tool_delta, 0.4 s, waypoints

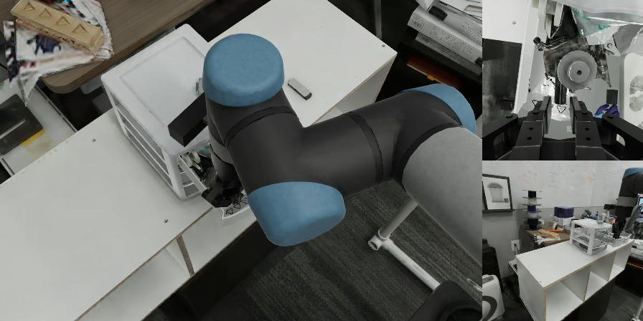R 3 633 273, 0 100 1, 65 0 76, 20. Camera 785, 1 89 45, 100 -1 0

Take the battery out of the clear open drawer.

R499500517500499500501
